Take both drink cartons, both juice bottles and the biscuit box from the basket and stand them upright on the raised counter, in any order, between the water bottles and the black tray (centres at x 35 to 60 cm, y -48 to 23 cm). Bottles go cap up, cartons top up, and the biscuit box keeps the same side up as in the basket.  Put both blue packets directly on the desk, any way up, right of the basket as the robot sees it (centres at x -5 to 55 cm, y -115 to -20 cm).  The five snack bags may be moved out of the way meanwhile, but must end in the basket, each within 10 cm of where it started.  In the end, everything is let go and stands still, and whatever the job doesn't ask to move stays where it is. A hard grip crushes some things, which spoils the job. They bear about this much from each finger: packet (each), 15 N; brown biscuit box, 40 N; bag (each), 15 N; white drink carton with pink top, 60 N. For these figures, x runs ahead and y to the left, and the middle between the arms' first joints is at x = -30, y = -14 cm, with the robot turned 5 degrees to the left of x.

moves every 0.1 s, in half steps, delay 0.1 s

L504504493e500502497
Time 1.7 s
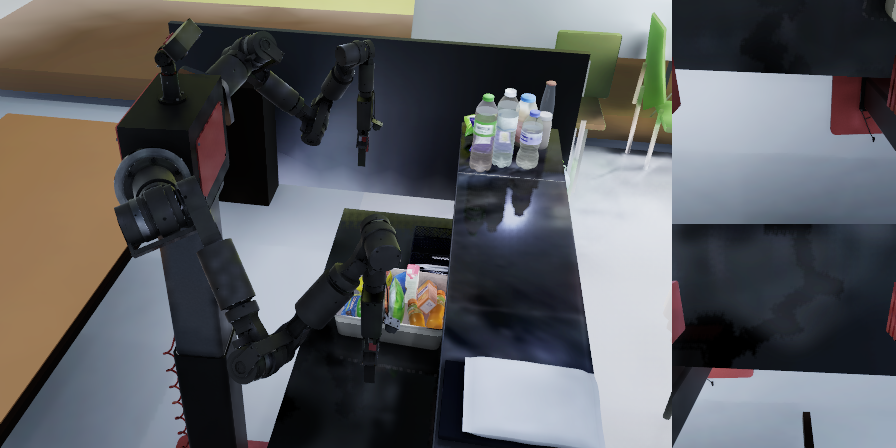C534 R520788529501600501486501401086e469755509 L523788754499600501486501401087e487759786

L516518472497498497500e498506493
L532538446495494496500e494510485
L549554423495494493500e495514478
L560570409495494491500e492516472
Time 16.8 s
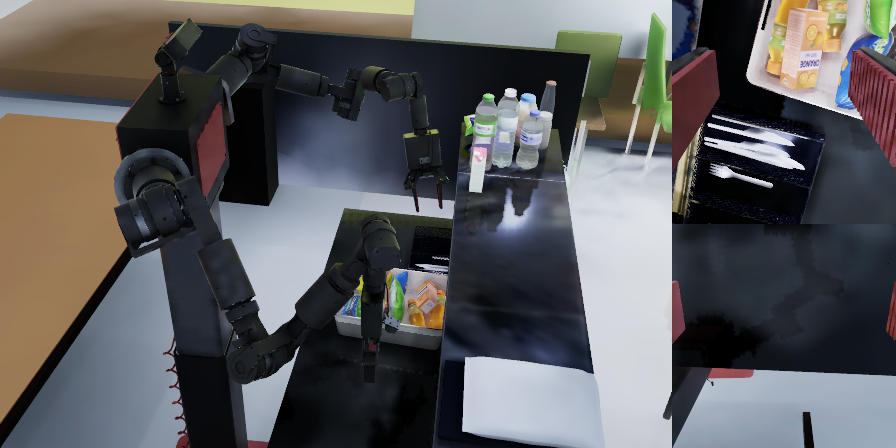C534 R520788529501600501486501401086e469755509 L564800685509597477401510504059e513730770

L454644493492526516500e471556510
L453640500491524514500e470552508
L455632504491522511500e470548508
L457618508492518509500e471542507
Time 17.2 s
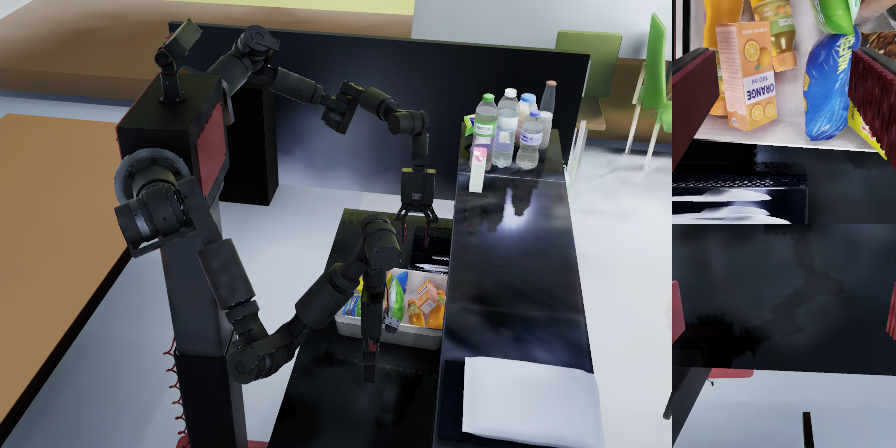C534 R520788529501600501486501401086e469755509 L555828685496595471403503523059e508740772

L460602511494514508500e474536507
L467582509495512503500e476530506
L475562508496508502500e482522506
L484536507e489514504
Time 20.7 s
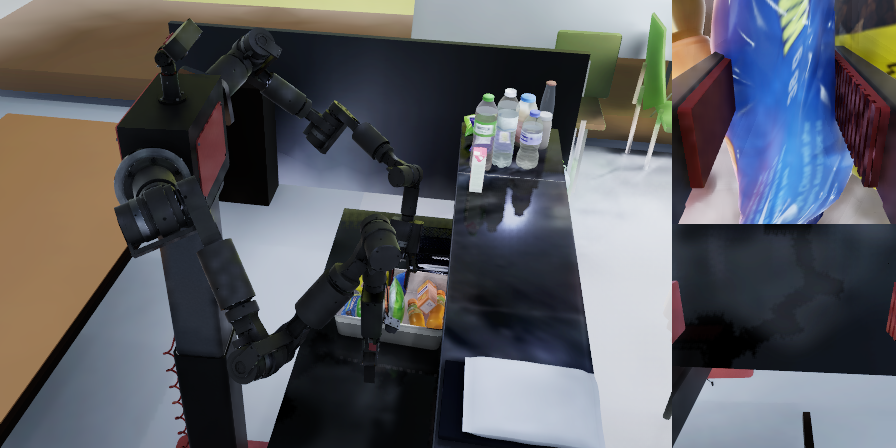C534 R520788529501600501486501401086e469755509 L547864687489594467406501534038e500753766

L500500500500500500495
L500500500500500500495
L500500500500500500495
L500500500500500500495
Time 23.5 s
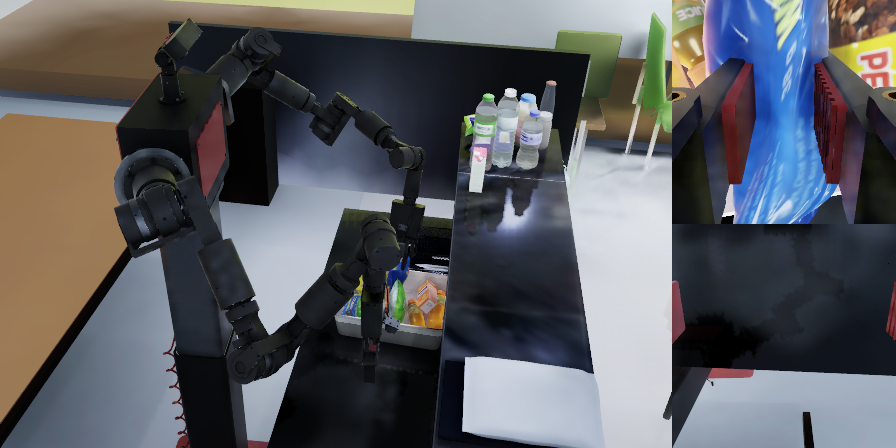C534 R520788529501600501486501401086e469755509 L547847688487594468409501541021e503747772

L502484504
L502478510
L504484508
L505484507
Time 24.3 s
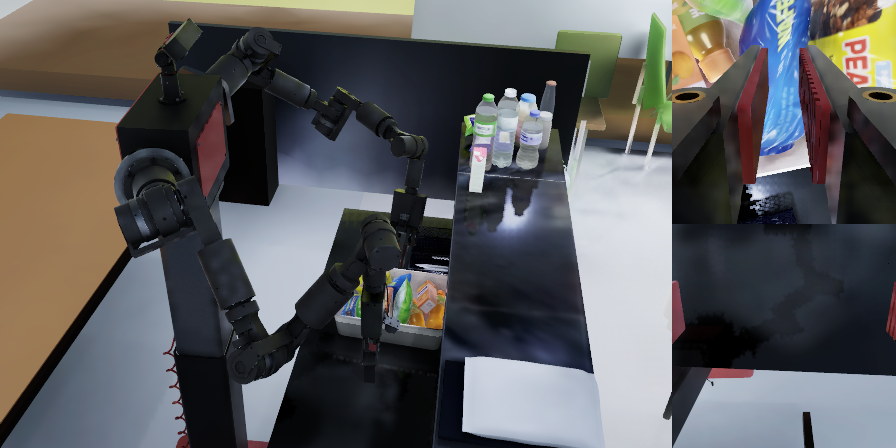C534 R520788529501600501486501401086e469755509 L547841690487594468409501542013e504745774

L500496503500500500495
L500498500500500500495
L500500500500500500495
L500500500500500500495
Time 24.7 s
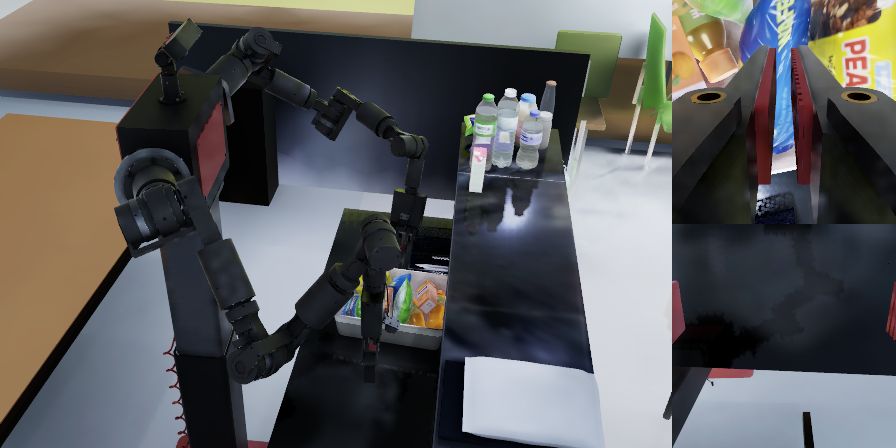C534 R520788529501600501486501401086e469755509 L547841690487594468409501542001e504745775

hold
hold
hold
L500500500500500500540
L500500500500500500540
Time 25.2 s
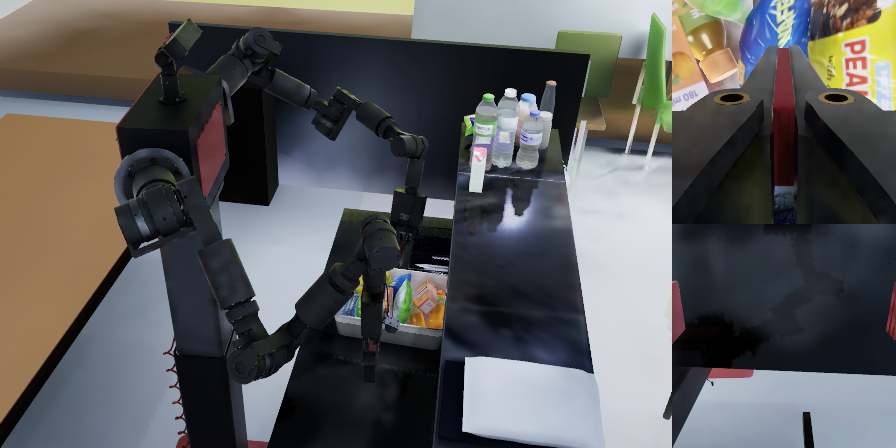C534 R520788529501600501486501401086e469755509 L547841690487594468409501542008e504745775

L500500500500500500540
L500500500500500500533
L500500500500500500519
L500500500500500500510
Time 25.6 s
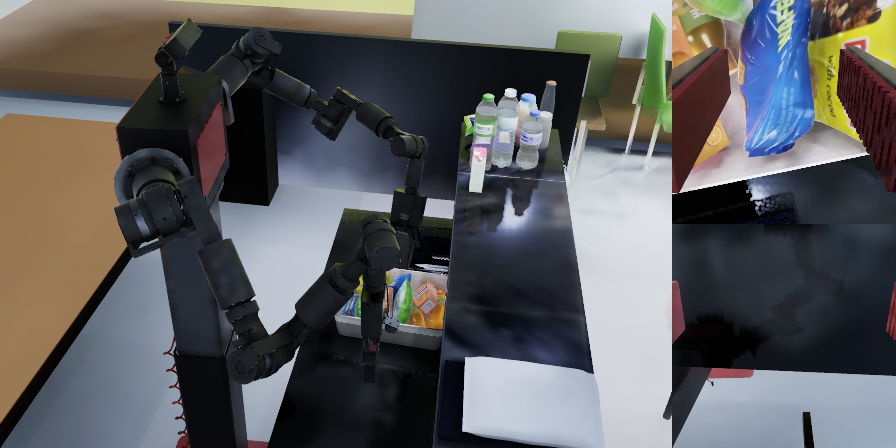C534 R520788529501600501486501401086e469755509 L547841690487594468409501542057e504745775

hold
hold
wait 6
L501510496
L501522493
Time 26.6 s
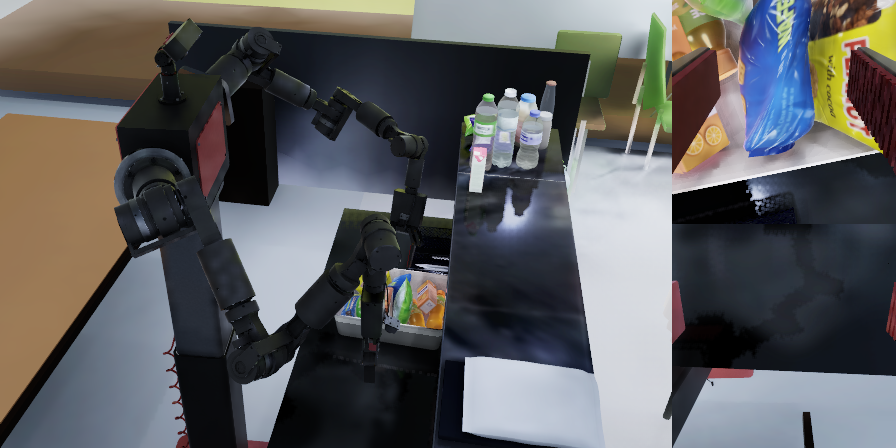C534 R520788529501600501486501401086e469755509 L547842690486594468409501542058e504745774

L501526490500500500496
L499526489
L499524489500500500495
L499524489
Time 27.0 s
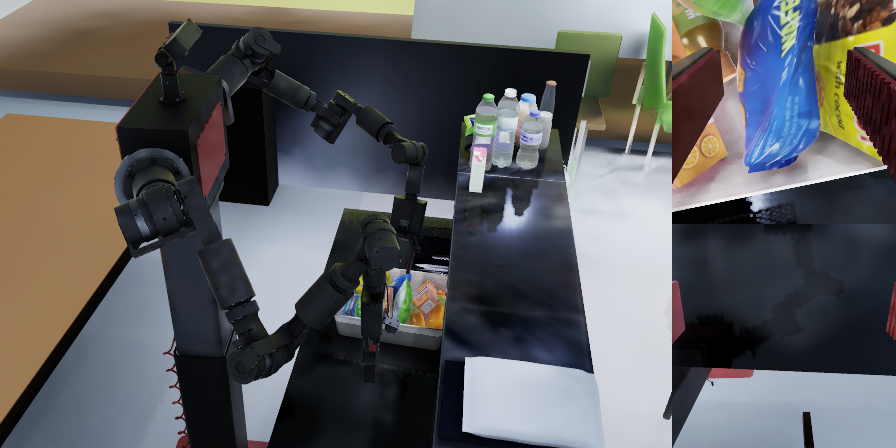C534 R520788529501600501486501401086e469755509 L547847688486594468409501541054e504747771

L499526489500498500495
L499526489500498500495
L498526490500500500495
L499524492
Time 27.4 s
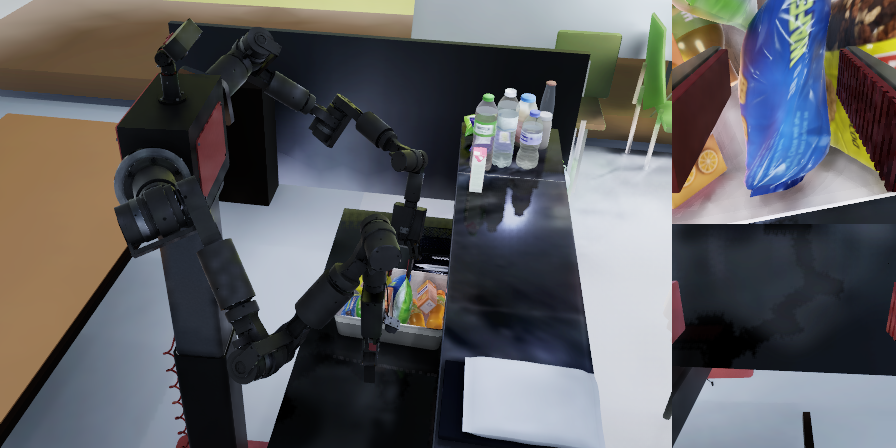C534 R520788529501600501486501401086e469755509 L548852686487594468409501541049e503748768

L499526494
L500528497
L498528499
L498528499
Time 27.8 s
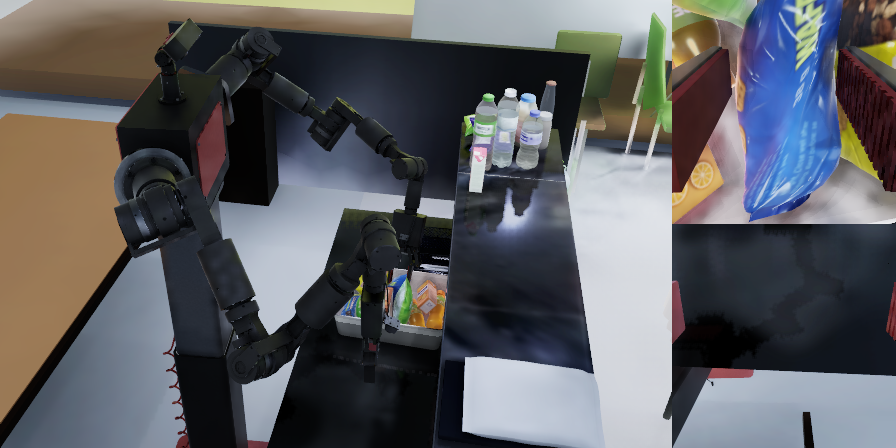C534 R520788529501600501486501401086e469755509 L548858685487594468409501541049e503750765

L498516499
L498514499
L500518500
L500522500
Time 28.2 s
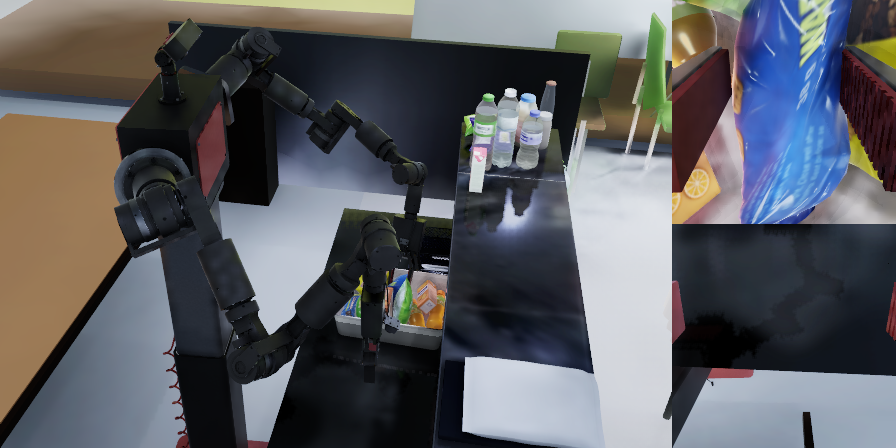C534 R520788529501600501486501401086e469755509 L548861685487594468409501541049e502751763

L498522499
L496512499500500500495
L494504501500500500495
L496500502500500500495
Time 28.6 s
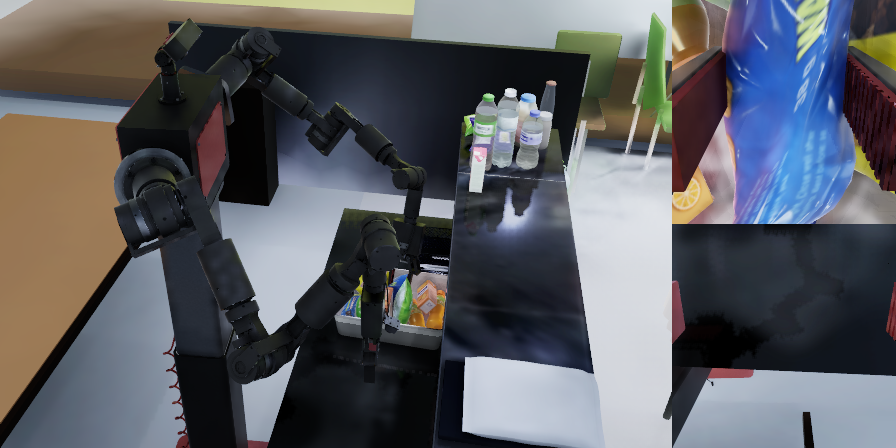C534 R520788529501600501486501401086e469755509 L547864685487594468409501541044e502752761

L496500502500500500495
L497500503500500500495
L496498505500500500495
L497498503500500500495
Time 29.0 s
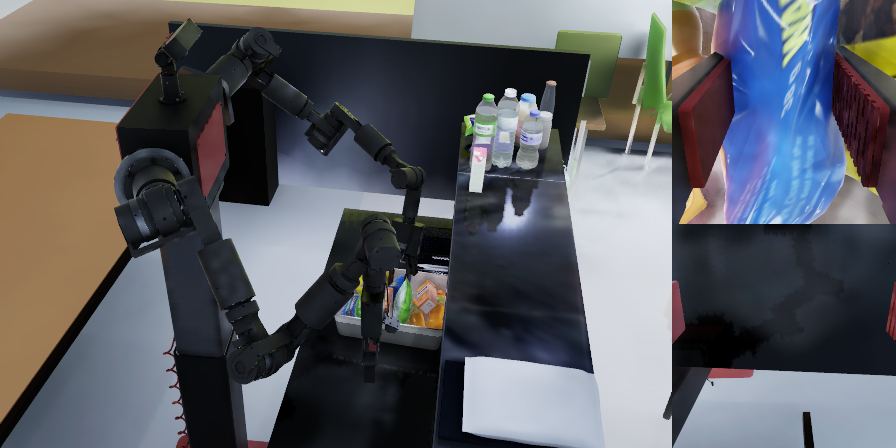C534 R520788529501600501486501401086e469755509 L546864685487594468409501541038e501752762

L500500500500500500495
L500500500500500500495
L500500500500500500495
L500500500500500500495
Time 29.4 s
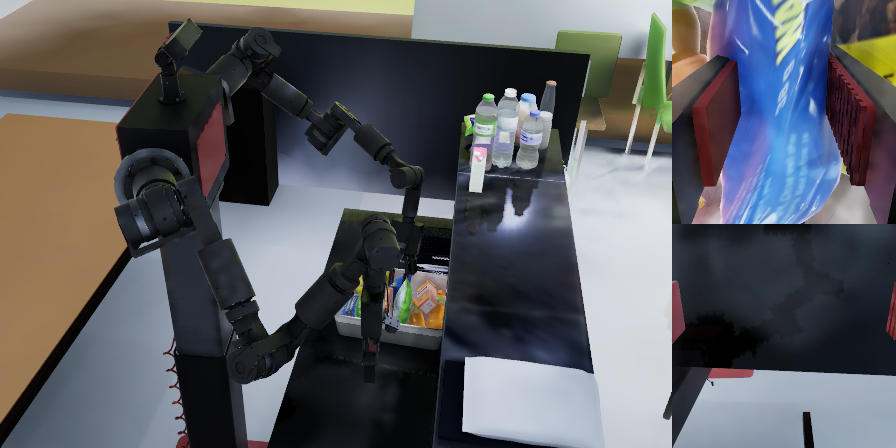C534 R520788529501600501486501401086e469755509 L546864685487594468409501541031e501752763

L500500500500500500495
L498500499500500500495
L500500500500500500495
L500500500500500500495
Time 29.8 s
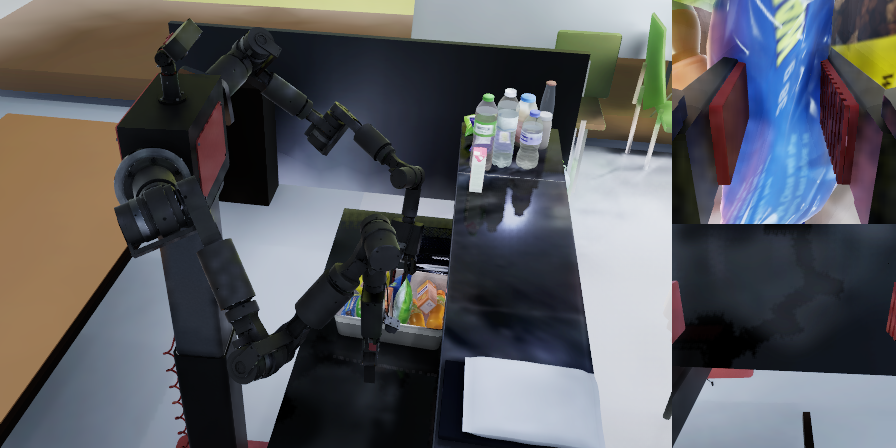C534 R520788529501600501486501401086e469755509 L546864685487594468409501541025e501752763

L500500500500500500495
L500500500500500500495
L500500500500500500495
L500500500500500500495
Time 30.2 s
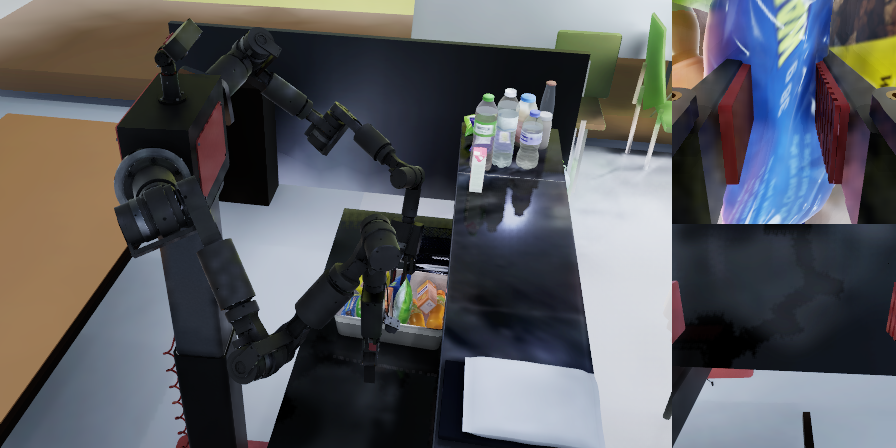C534 R520788529501600501486501401086e469755509 L546864685487594468409501541022e501752763

L500500500500500500495
L500490500500502500508
L499478502500506500500
L499472502500508500500
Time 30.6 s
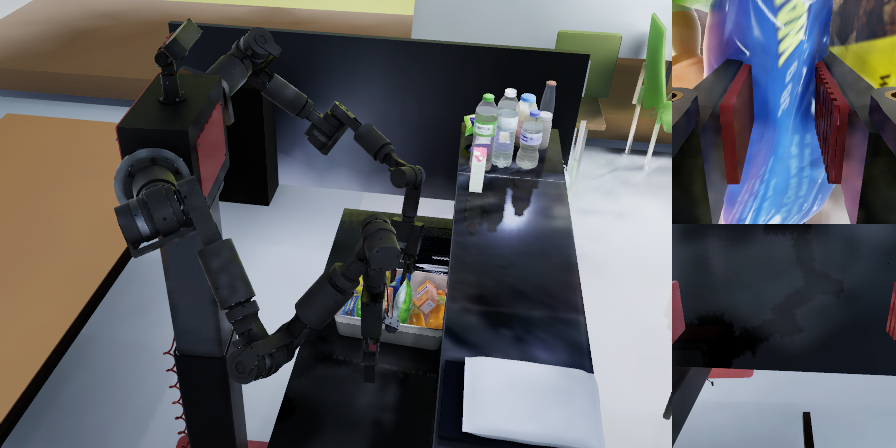C534 R520788529501600501486501401086e469755509 L546863686486594469409501542022e501751764

L500472500500508500500
L500472500
L500470500
L500482500
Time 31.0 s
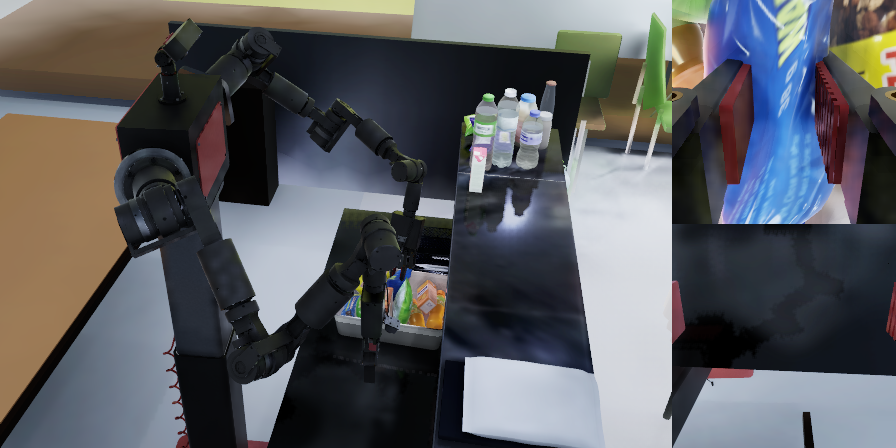C534 R520788529501600501486501401086e469755509 L546857686485594469411501546022e503750765

L500484500500502500500
L500476500
L503470500500502500500
L503470500
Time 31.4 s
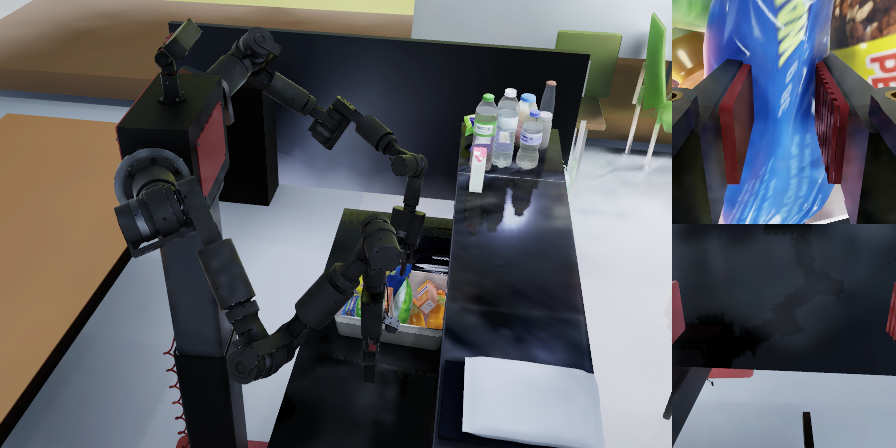C534 R520788529501600501486501401086e469755509 L546851686485594470412501547022e504748767

L501482498
L500484500500502500500
L500476500500504500500
L500482500
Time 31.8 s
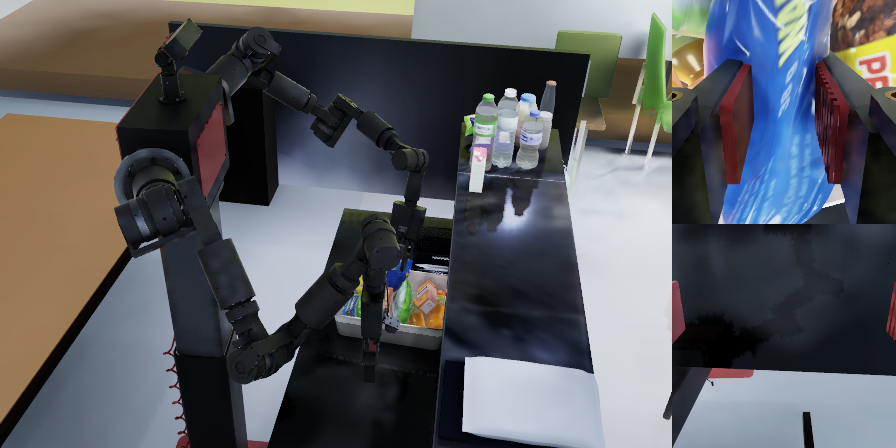C534 R520788529501600501486501401086e469755509 L546848686484594470412501548022e504747768

L503482505
L505478509
L505484507
L503484505
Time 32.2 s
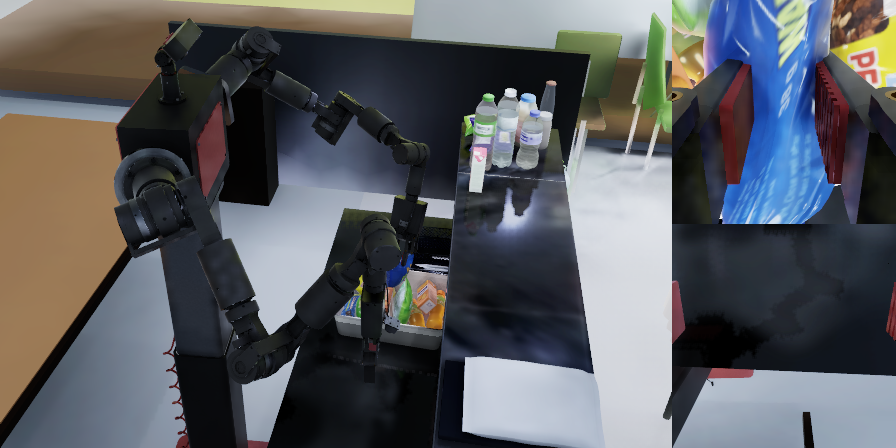C534 R520788529501600501486501401086e469755509 L546844687484594470413501549022e505745770

L504478508
L505484507
L504482508
L504476511
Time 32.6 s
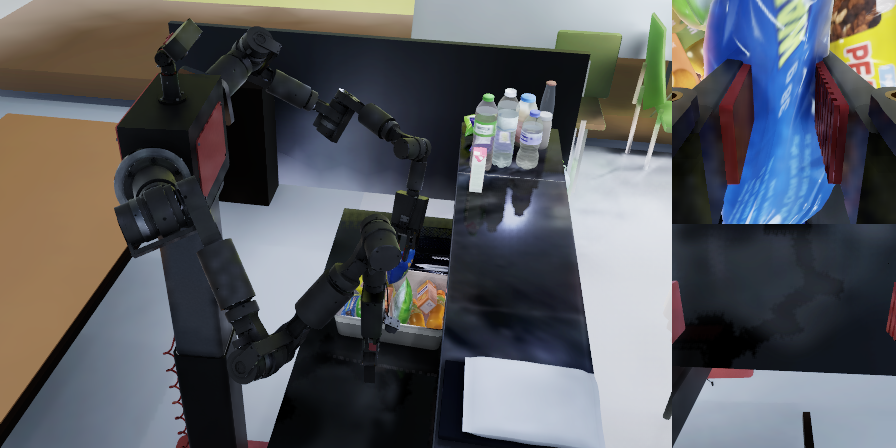C534 R520788529501600501486501401086e469755509 L547841689484594470413501549022e506744771

L505484507
L502494501
hold
hold
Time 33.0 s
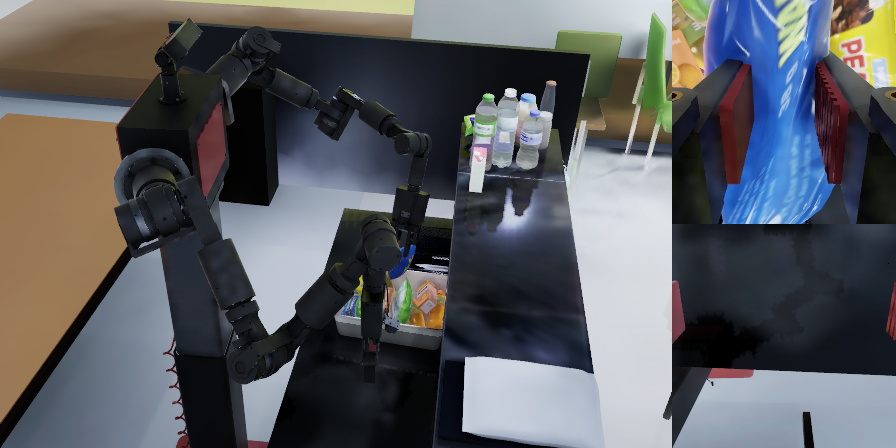C534 R520788529501600501486501401086e469755509 L548838690484594470413501549022e507742773

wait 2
L504460501503496500500e510482506
L509388508507492501500e527446517
L510374513508492499500e530438520
L509434508e514466512
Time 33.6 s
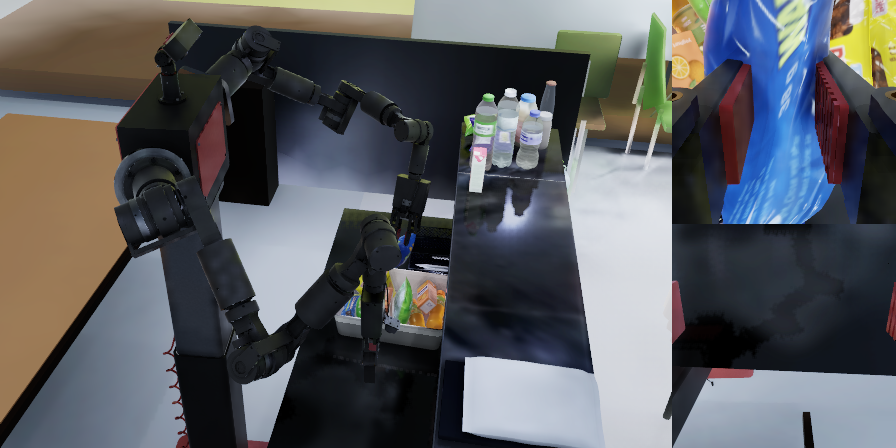C534 R520788529501600501486501401086e469755509 L549821691485595472410499543022e509737774

L505486504
hold
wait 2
L494504482e502502488
L476516435e505508460
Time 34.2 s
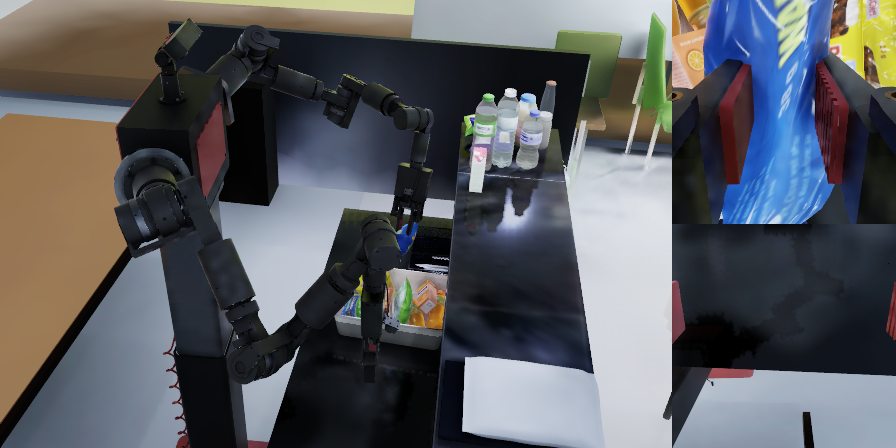C534 R520788529501600501486501401086e469755509 L548820689486595474410498543022e511735770

L446526377502496501500e509516424
L418530327500496500500e509518390
L394528302498498499500e501514371
L374522295e492510360
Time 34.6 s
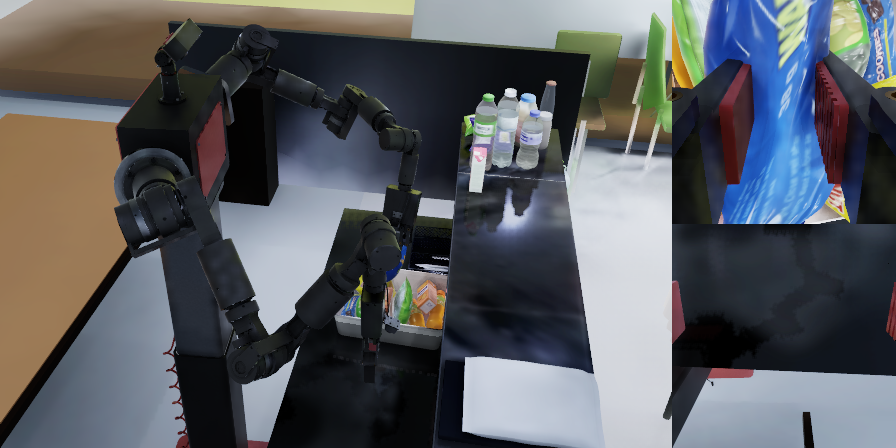C534 R520788529501600501486501401086e469755509 L534826658486595473408498538022e511737754

L360514305497502497500e480504361
L363508333495504496500e476500379
L384502374495506496500e476496407
L427500426e483496442
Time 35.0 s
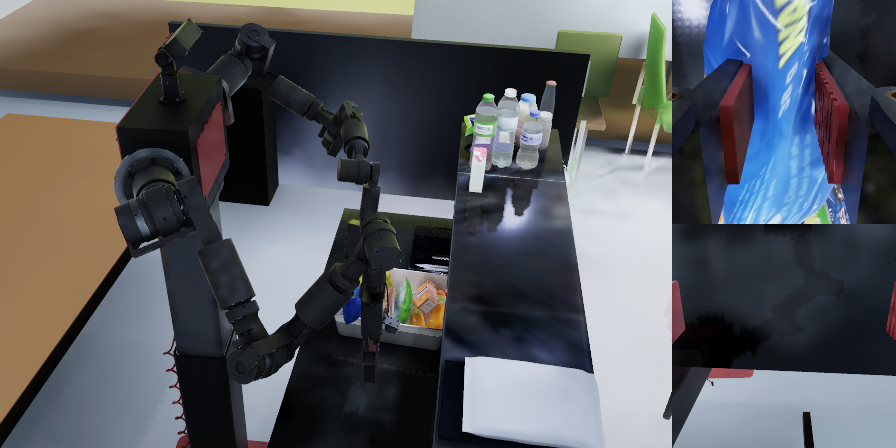C534 R520788529501600501486501401086e469755509 L507828624488595471408500539022e508738732

L470500470e492498478
L495500493
hold
hold
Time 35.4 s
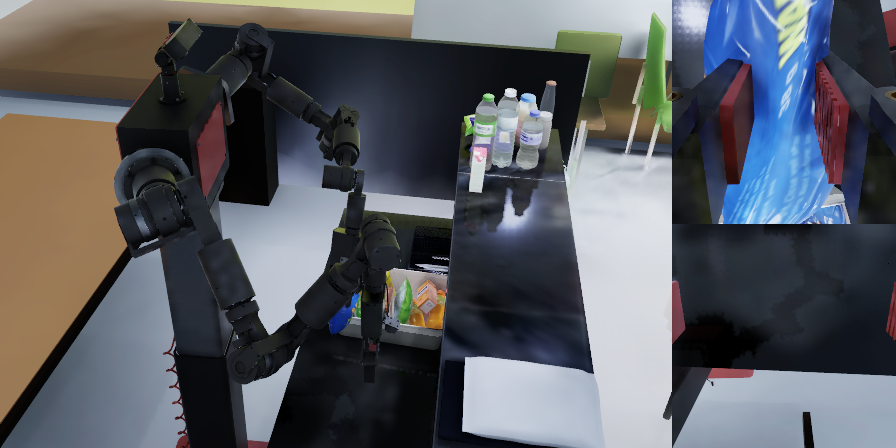C534 R520788529501600501486501401086e469755509 L504829619489595470408501539022e505739725

hold
L491522492500498500500e493510496
L470578477499494502500e473528480
L446632465497492503500e450548463
L433656465497492503500e433556455
L435640469499494502500e433550455
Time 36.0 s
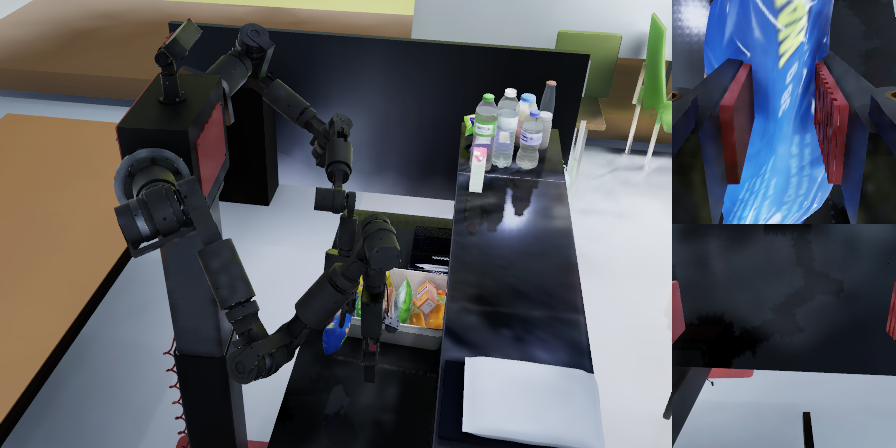C534 R520788529501600501486501401086e469755509 L496851613489594468406501535022e499744720

L453592481e450532469
L478536492e481514489
L491506498
L498500499
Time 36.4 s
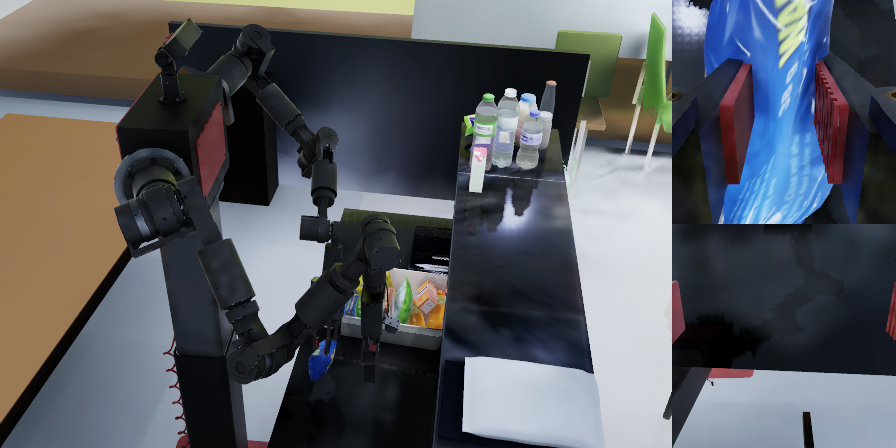C534 R520788529501600501486501401086e469755509 L489863611489594468406500534022e491749715

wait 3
L500508500
L500514500
L499516502
L499518502
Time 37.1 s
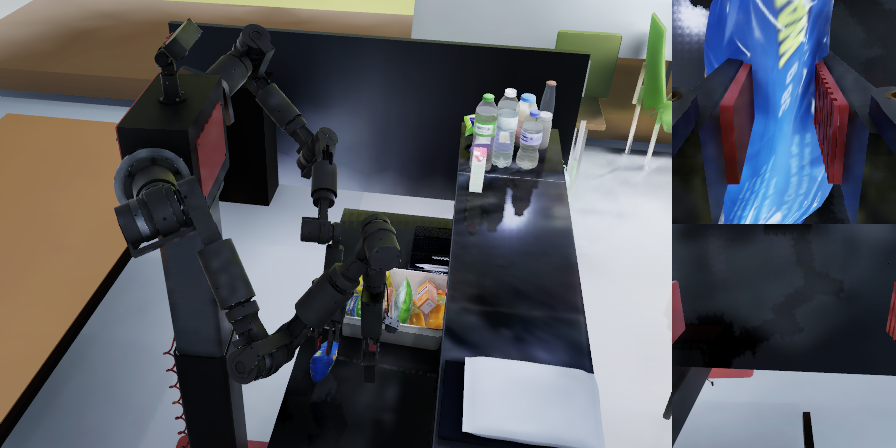C534 R520788529501600501486501401086e469755509 L490864611490594468406501534022e491750714

L498514499
L498508499e507492498
L498504499498500499540e510490501
L500502500498500499540
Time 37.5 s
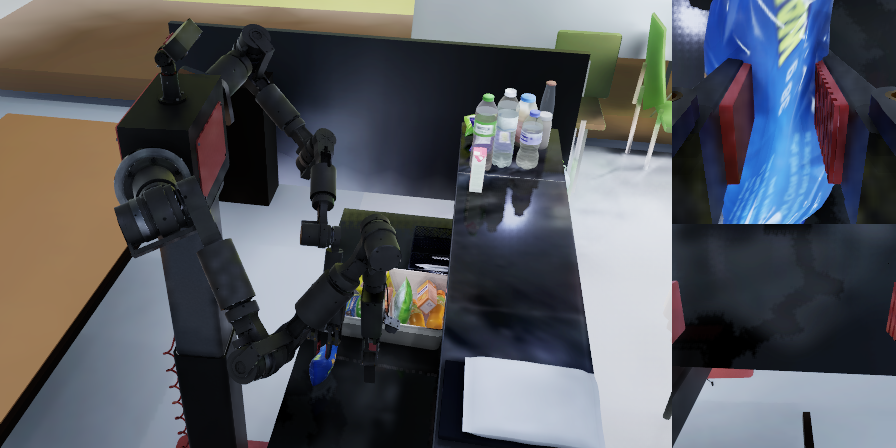C534 R520788529501600501486501401086e469755509 L490866610490594467406501533041e490749713

L500500503500500500534
L500500503500500500515
hold
hold
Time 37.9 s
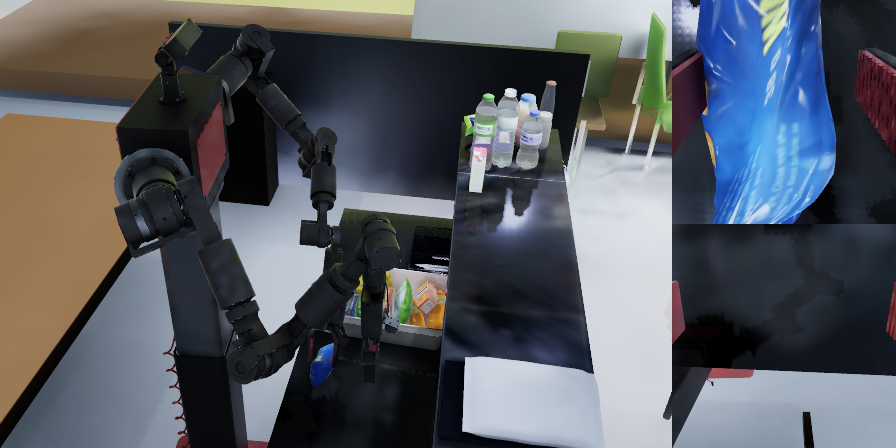C534 R520788529501600501486501401086e469755509 L490866611490594467406502534064e491749714

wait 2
L500488500
L500476500
L501482498
L503482500
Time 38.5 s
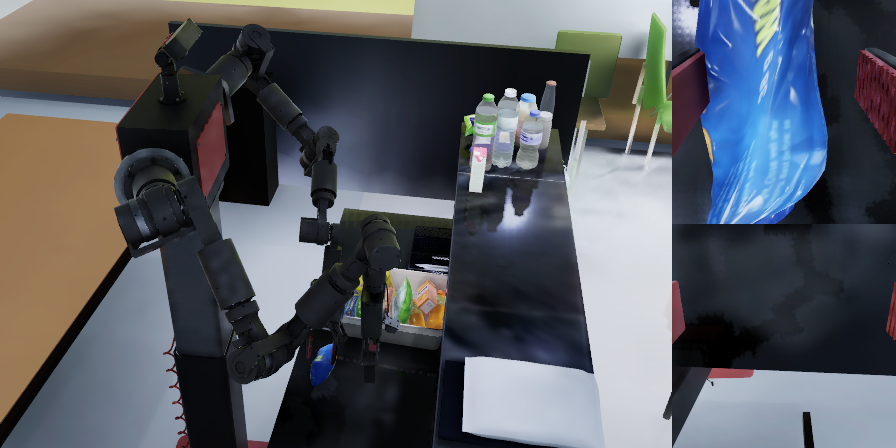C534 R520788529501600501486501401086e469755509 L489864611490594467406501533064e492748715

L502476501
L501482498
L501482498e517480498
L500474500e523476501
